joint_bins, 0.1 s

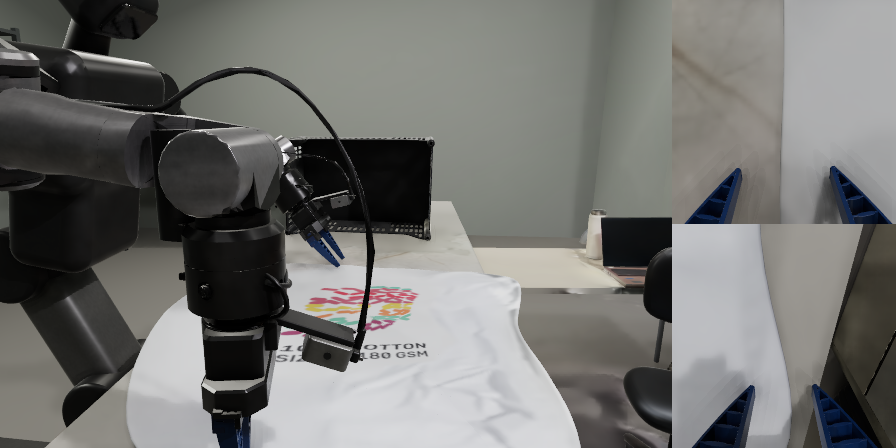R joints -63 -67 54 -51 95 -80 78, 437 -455 18, 1 1 -100, 18 -98 0, 39. L joints -20 50 -25 -124 -155 -76 -137, 432 230 18, 62 -2 -79, -3 -100 0, 59. Camera 590 -854 337, -14 97 -21, 99 15 0

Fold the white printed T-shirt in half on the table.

124 126 137 128 122 131 128 96 128 128 128 128 128 128 128 146
